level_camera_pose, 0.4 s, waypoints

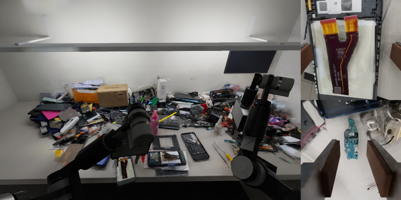R 415 506 527, 0 100 0, -28 0 -96, 24. L -99 529 390, -20 97 12, 95 16 28, 73. Base. Camera 557, 0 50 86, 100 0 0
R604626382500600500472500404024 L475632347480597512595516528073 B500500500

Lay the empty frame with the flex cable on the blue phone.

L476634347480597512595516527074
